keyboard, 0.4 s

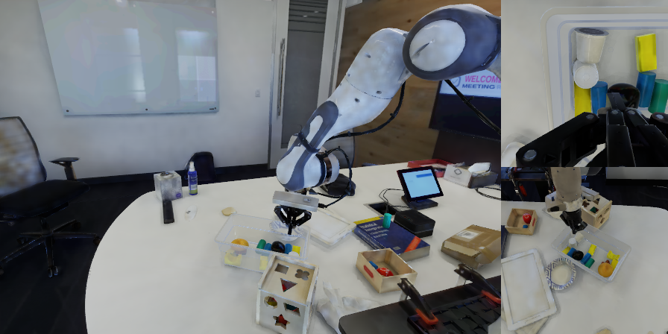R 151 516 770, -3 100 1, -96 -4 29, 0. Camera 669, 1 34 94, 100 -2 0

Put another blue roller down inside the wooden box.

> a42 f15 w4 e1 x1
